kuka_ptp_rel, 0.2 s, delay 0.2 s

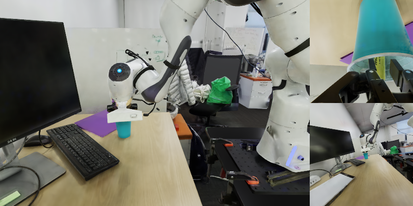R joints 8 34 -21 -113 -59 147 120, 619 -227 111, 13 -66 -74, 98 19 0, 27. Camera 456 562 469, 1 -94 -35, -100 -1 0

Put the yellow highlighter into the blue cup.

PTP_REL {A1 -0.05, A2 -1.10, A3 0.08, A4 -0.35, A5 0.35, A6 -0.56, A7 -0.89}
GRIP(26.9)
